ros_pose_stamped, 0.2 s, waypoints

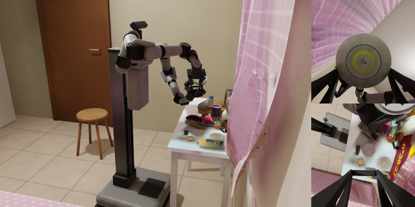R 421 -54 315, -9 29 -95, 94 34 2, 44. L 403 87 299, 38 -16 91, -72 56 40, 87. Base. Camera 729 -1481 728, -34 88 -34, 93 36 0
right_pose: {position: {x: 0.4211, y: -0.0541, z: 0.3153}, orientation: {x: -0.567, y: -0.810, z: -0.095, w: 0.119}}
right_gripper: {position: 0.0435}
left_pose: {position: {x: 0.4027, y: 0.0869, z: 0.2986}, orientation: {x: 0.162, y: 0.137, z: 0.438, w: 0.874}}
left_gripper: {position: 0.0875}
base: {forward: 0.0000, left: 0.0000, turn_left: 0.000}

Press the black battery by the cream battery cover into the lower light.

right_pose: {position: {x: 0.4244, y: -0.0154, z: 0.3463}, orientation: {x: -0.586, y: -0.791, z: -0.110, w: 0.136}}
right_gripper: {position: 0.0384}
left_pose: {position: {x: 0.4025, y: 0.0870, z: 0.2988}, orientation: {x: 0.162, y: 0.136, z: 0.438, w: 0.874}}
left_gripper: {position: 0.0700}
base: {forward: 0.0000, left: 0.0000, turn_left: -0.002}
